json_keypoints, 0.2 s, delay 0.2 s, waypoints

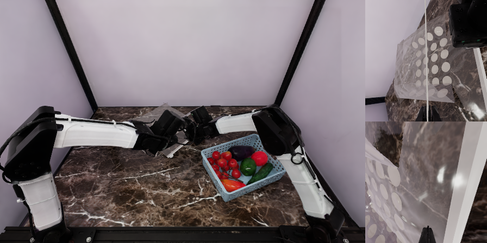R 459 0 17, 46 52 -72, -47 -55 -69, 0. L 358 80 159, 85 -3 -52, -47 -49 -73, 1. Camera -180 8 658, 77 1 -64, 0 -100 -1
{"right": {"points": [404.1, -62.5, 103.9, 464.0, 5.0, 24.2, 454.6, -5.9, 10.4]}, "left": {"points": [256.0, 83.9, 221.7, 353.4, 74.6, 151.4, 363.4, 85.1, 167.1]}}

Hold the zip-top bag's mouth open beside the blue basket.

{"right": {"points": [400.3, -69.2, 89.8, 455.1, -5.4, 3.6, 445.0, -17.0, -9.1]}, "left": {"points": [254.8, 82.4, 230.2, 354.5, 74.5, 163.0, 363.4, 84.2, 178.1]}}
